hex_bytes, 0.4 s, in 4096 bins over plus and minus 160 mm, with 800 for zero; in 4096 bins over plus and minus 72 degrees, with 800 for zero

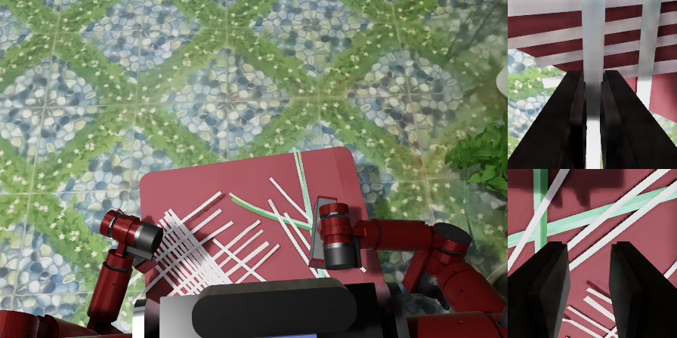R 151 1126 257, 1 100 0, -14 0 -99, 22. L -308 1208 256, 0 100 0, 59 0 -81, 6. Camera 1246, -1 93 38, 100 1 0

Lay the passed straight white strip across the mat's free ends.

800800800800800800B887707EF80E8067F07CCFFF
